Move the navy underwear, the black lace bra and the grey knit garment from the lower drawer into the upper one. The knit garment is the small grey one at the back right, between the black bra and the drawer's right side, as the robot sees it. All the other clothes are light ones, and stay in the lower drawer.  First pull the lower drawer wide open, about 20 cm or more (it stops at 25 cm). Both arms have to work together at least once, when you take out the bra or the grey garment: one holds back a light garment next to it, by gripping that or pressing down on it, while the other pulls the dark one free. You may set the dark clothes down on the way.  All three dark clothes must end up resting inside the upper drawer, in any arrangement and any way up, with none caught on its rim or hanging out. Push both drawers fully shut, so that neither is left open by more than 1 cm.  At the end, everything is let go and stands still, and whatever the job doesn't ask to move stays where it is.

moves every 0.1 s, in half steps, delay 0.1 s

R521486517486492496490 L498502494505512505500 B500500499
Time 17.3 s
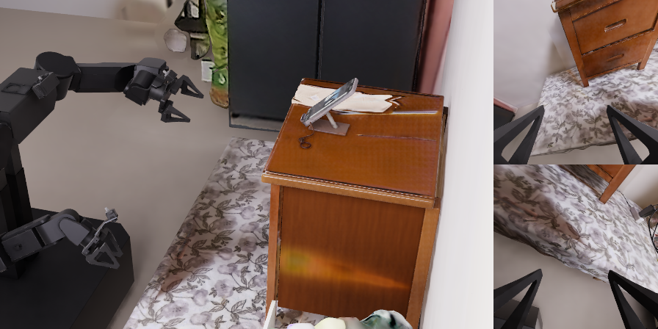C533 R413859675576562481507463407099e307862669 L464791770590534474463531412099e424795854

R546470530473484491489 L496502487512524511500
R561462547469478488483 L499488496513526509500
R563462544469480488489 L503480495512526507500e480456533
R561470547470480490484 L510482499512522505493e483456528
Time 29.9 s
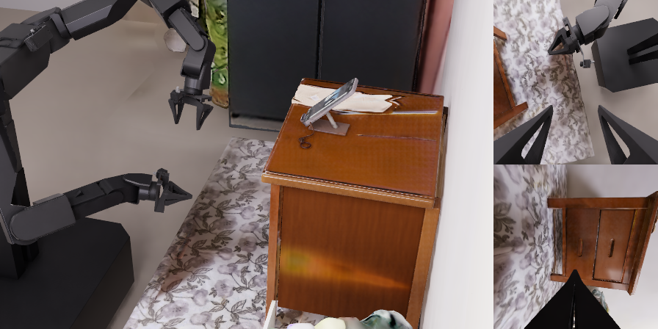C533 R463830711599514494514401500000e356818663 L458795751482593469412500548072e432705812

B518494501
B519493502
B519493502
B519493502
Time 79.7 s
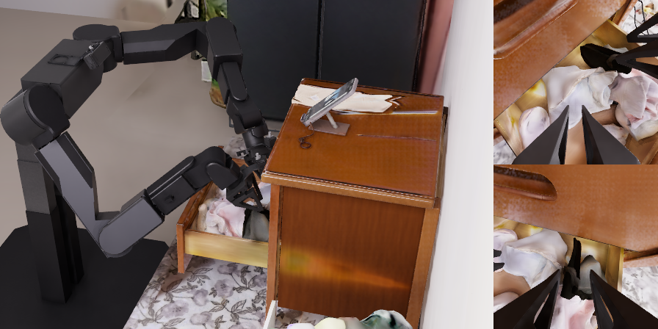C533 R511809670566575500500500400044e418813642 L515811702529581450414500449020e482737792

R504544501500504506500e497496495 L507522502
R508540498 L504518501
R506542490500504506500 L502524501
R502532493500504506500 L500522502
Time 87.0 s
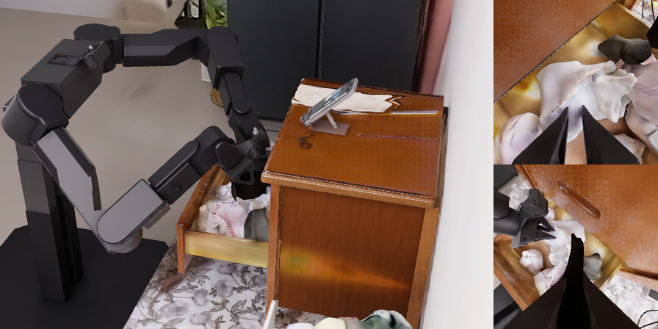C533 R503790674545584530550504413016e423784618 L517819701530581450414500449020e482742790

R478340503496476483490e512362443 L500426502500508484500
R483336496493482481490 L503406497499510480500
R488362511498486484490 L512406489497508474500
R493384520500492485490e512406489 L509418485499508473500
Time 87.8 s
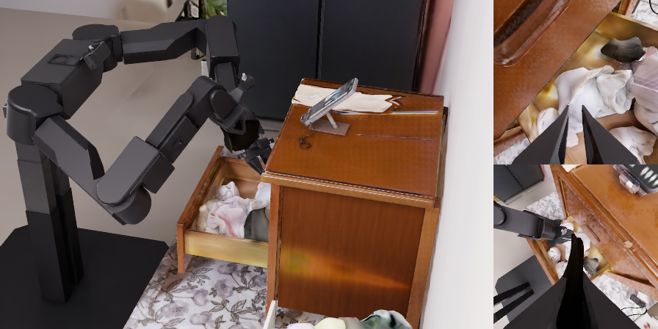C533 R498754677542582538564503423016e428752610 L518809704545577455414525456020e482734790

R496418517499496488490e499422496 L498444478506512467495
R494448510499498488490 L496444476509514463495
R493470504500498492490 L496442476511516460495e499476482
R492472502500498492490e482454488 L494444477511516462500e498484486
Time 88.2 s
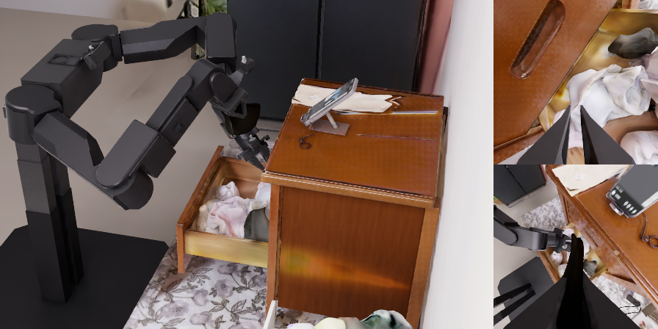C533 R499745679544581539564502423016e428742610 L519806703560569459420548465015e482731786

R493472504500496492490e480444486 L495452481508512467500
R493464496494498491490 L492458477510514465500
R491466506500498492490 L490456478512516464500e500490484
R495486512e484454494 L497444478509516463500e500490494
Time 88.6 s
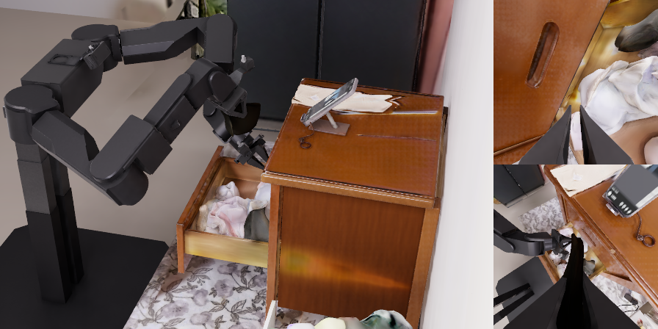C533 R499744678545581538564501423016e426737608 L520803703573557461433570477013e482731782

R494490510e480444493 L500448484506510466495
R494494493 L495466489510510466495
L491464480512514466500e501496487
R499502504 L495450479512516464500e500498500
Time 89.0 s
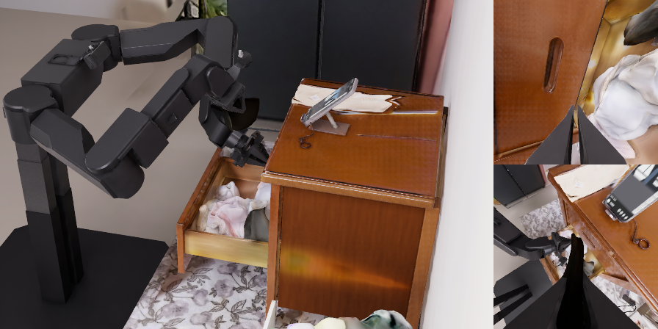C533 R498741679547580538564499424016e424731607 L520799702583541461452587490006e483731778

R499504504e483454496 L503454487506510467500
Re481448497 L507466494510508465500
R501492487 L512468491512508466494e500504500
R502492500 L518460481511508468494e500508508
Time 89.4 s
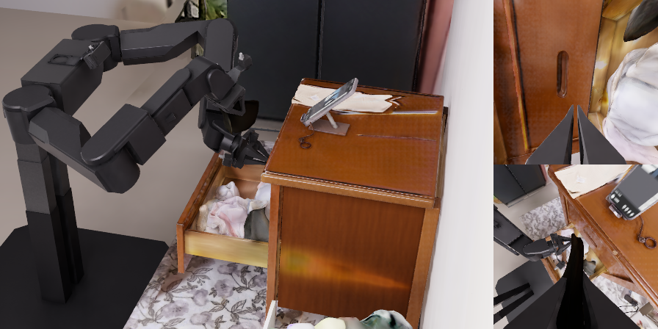C533 R498743679546580538565500424016e423727607 L519795701587524457474597503003e483732777

R501498504 L537462482499502482500
Re488466501 L546470486499500488500
Re488462501 L540468488498498490500e500514516
R500498492 L530470482496500493500e502524522
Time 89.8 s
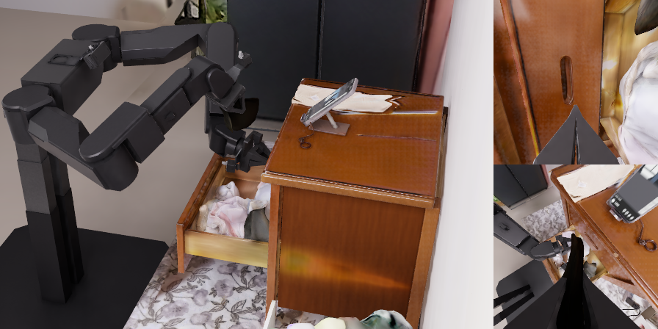C533 R498742680546580539565500424016e422725607 L524793698588517455486599509000e483735776

L525474485491498498500
L535472499495496495500
L532464496495498495500e500514525
Re492474502 L527468491493498498500e501520527
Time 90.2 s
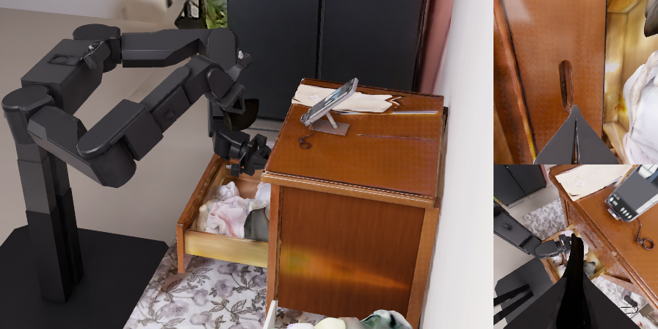C533 R498742680546580539565500424016e421722607 L526794695588516454487599510000e483740778

Re490472502 L528472495489496499500
R503494495 L530472496
R502500500 L524466496
L516466496e500500515
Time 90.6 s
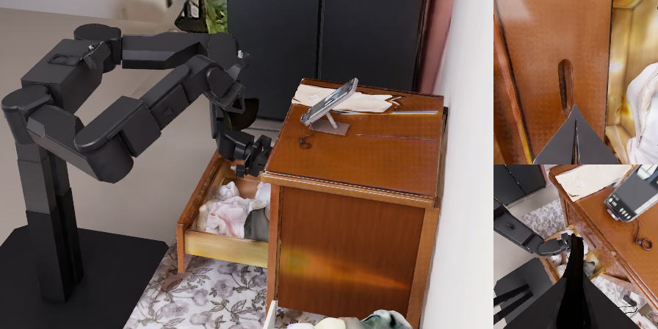C533 R498742680546580539565499424016e420720607 L530794695588515455487599508000e483744780

L509468494e500500515
L509468496493500498500
L513470503
L513470503
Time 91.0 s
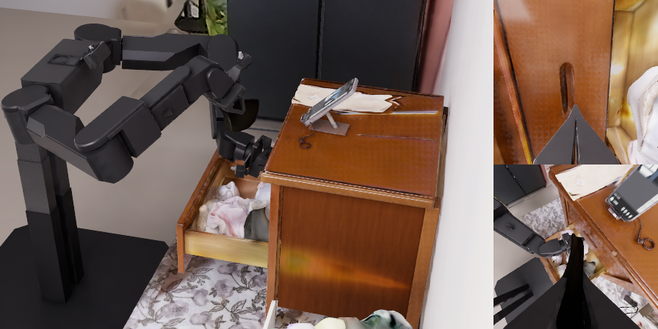C533 R498742680546580539565500424016e420720607 L529794693588516455487599508000e483746780

R500496500 L511472503
R500494500 L508476500
R500494500 L506480499
L506482499
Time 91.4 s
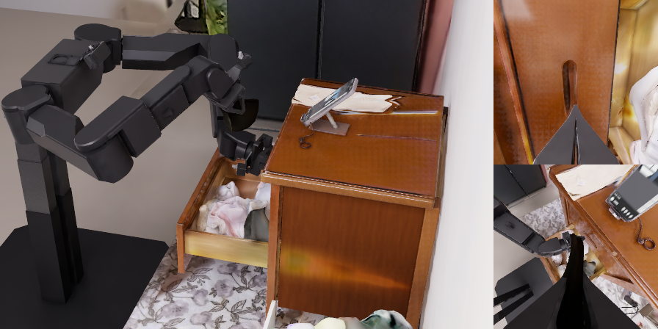C533 R498742680546580539565500424016e420719607 L530792694588515455487599507000e483745781

L504488501
L502494501
hold
hold
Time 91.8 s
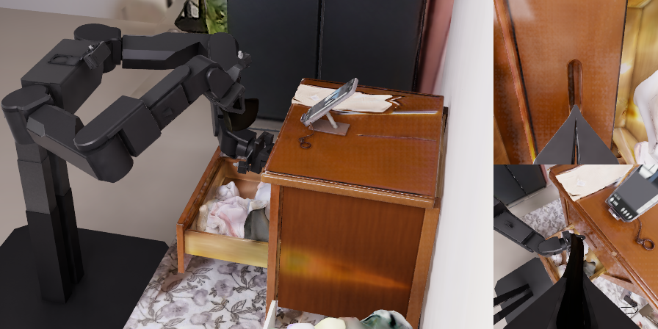C533 R498742680546580539565500424016e420719607 L531791694588514455488599506000e483744781

hold
L507498494
L516498490
L515498492
L512498489
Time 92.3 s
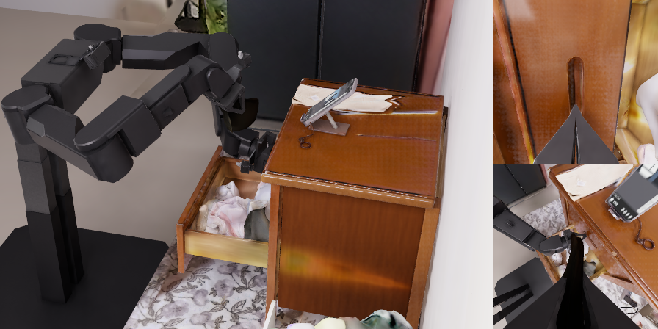C533 R498742680546580539565500424016e420719607 L533791694588514455488599506000e483744781

L506500482
L508498482
L502500485e501510496
L501502487500502500514e500512498
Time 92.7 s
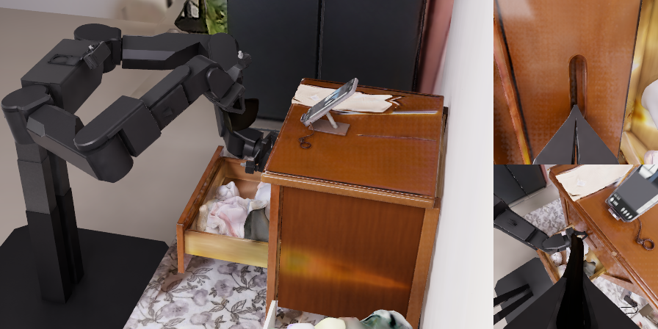C533 R498742680546580539565500424016e420719607 L536790693589514456488599507000e483745780

L505502488498500500507
L511504493498500500508
L513502493
L514502497
